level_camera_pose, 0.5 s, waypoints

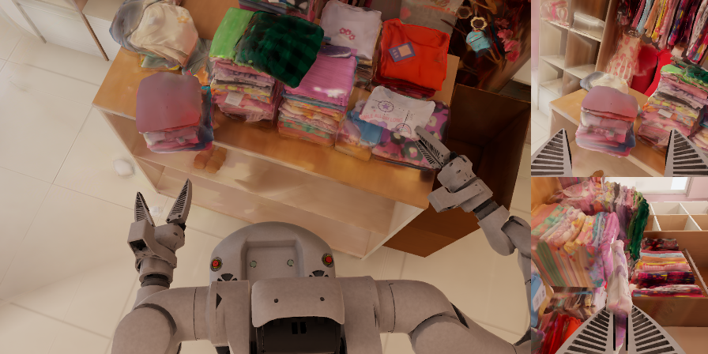R 403 1090 519, -55 3 83, -1 -100 3, 14. L -243 1049 347, -7 34 94, 95 -27 17, 119. Camera 1365, 0 94 34, 100 0 0
R601772380445503583499400503014 L439762337493534594595473517119

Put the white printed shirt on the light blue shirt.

R601801394444504583498400503000
